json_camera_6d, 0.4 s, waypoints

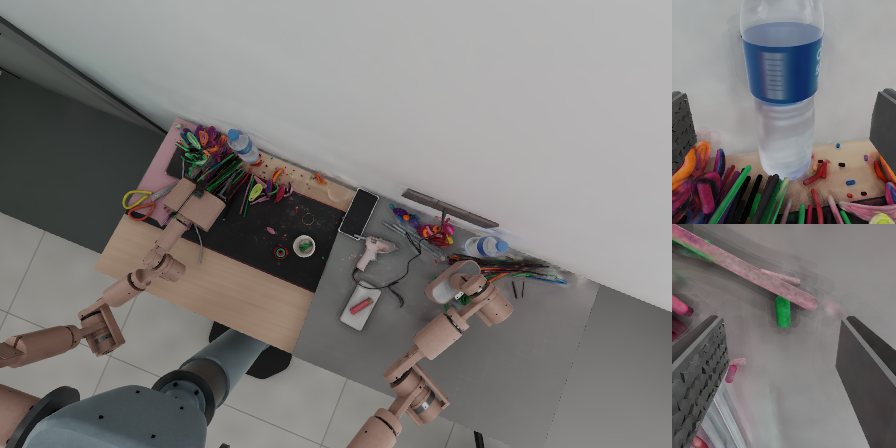R 328 176 1181, 3 11 99, -78 62 -5, 50. L -347 -167 1131, 50 -81 30, 86 52 -3, 81. Camera 1249, 0 -7 -100
{"right": {"position": [0.328, 0.176, 1.181], "rotation": [0.625, 0.774, -0.105, -0.781, 0.623, -0.050], "gripper": 0.050}, "left": {"position": [-0.347, -0.167, 1.131], "rotation": [0.128, -0.272, -0.954, 0.856, 0.516, -0.033], "gripper": 0.081}}

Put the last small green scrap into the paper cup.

{"right": {"position": [0.328, 0.176, 1.182], "rotation": [0.605, 0.790, -0.095, -0.796, 0.603, -0.049], "gripper": 0.030}, "left": {"position": [-0.347, -0.167, 1.131], "rotation": [0.128, -0.272, -0.954, 0.856, 0.516, -0.033], "gripper": 0.082}}
